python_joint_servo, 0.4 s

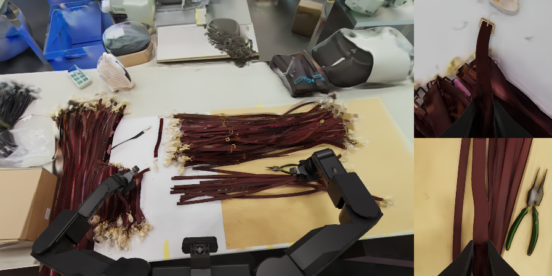R joints -81 60 99 -64 12 72 -32, 425 -456 113, -5 30 -95, 99 16 0, 15. L joints 43 -61 -64 86 48 -18 -42, 463 360 56, 44 -16 -89, -71 -66 -23, 19. Camera 20 -29 1245, 49 0 -87, -3 -100 -2
right.servo_j([-1.406, 1.040, 1.725, -1.115, 0.212, 1.264, -0.563])
right.gripper.move(0.015)
left.servo_j([0.753, -1.060, -1.115, 1.493, 0.844, -0.318, -0.729])
left.gripper.move(0.019)

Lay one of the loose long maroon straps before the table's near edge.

right.servo_j([-1.392, 1.138, 1.718, -1.228, 0.149, 1.252, -0.513])
right.gripper.move(0.000)
left.servo_j([0.741, -1.021, -1.097, 1.484, 0.889, -0.178, -0.758])
left.gripper.move(0.000)
